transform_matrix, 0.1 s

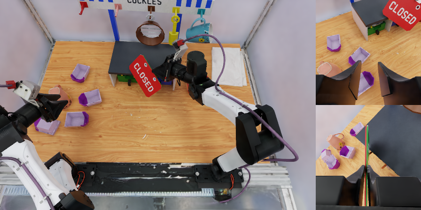R 382 -38 215, 59 79 -18, 66 -59 -46, 5. L 214 295 260, 84 -50 -21, -51 -86 0, 34. Camera -112 -39 855, 46 -1 -89, 0 -100 2
right matrix: 0.474 0.657 0.586 0.382 -0.154 -0.594 0.790 -0.038 0.867 -0.465 -0.180 0.215; gripper: 0.005
left matrix: 0.180 -0.511 0.840 0.214 -0.112 -0.860 -0.499 0.295 0.977 -0.004 -0.212 0.260; gripper: 0.034

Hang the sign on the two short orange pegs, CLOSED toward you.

right matrix: 0.411 0.823 0.392 0.353 0.150 -0.485 0.861 -0.012 0.899 -0.295 -0.323 0.189; gripper: 0.000
